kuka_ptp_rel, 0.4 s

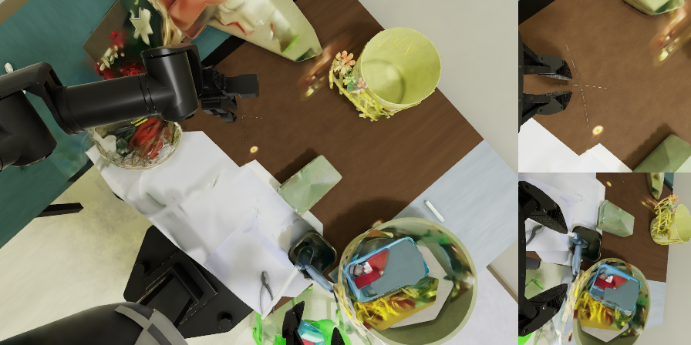R joints 37 -9 -2 -160 -5 82 8, 266 -210 197, 56 14 -82, 20 -98 -3, 92. L joints -23 44 -36 -86 12 60 -36, 433 335 36, 19 -17 -97, -66 -75 1, 20. Camera 341 99 840, 4 5 -100, 77 -64 0

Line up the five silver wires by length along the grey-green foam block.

L: PTP_REL {A1 0.03, A2 -0.63, A3 -0.26, A4 1.44, A5 -0.36, A6 -1.14, A7 0.14}
L: GRIP(20.2)
